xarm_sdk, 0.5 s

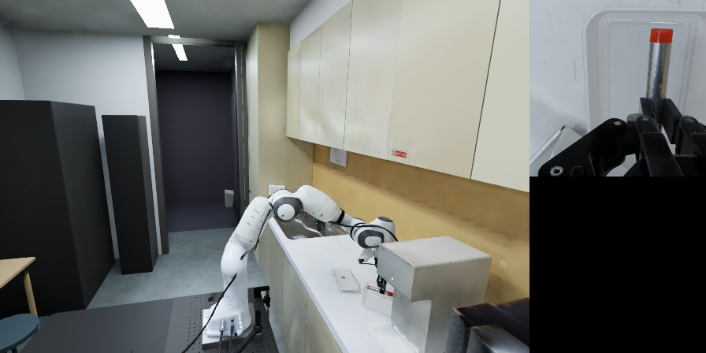R 664 -143 85, 2 -5 -100, 74 67 -2, 16. Camera -98 -1107 863, 20 96 -21, 98 -21 0
arm.set_servo_cartesian([664.1, -143.3, 84.8, -179.1, 3.1, 132.1])
arm.set_gripper_position(153)

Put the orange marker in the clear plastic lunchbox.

arm.set_servo_cartesian([665.9, -144.5, 45.8, -179.7, 4.7, 131.9])
arm.set_gripper_position(0)
